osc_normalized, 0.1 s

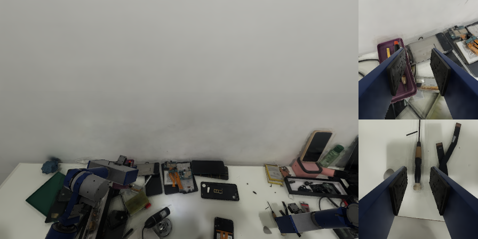R 339 -391 49, 26 3 -97, 13 -99 0, 30. L 535 209 107, 61 -20 -77, -30 -95 1, 34. Base. Camera 116 1 748, 75 0 -66, 0 -100 0

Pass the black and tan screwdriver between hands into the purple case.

[0.004, 0.001, -0.029, 0.000, 0.005, -0.014, 0.32, 0.000, 0.000, 0.000, 0.000, 0.000, 0.000, 0.21, 0.000, 0.000, 0.000]
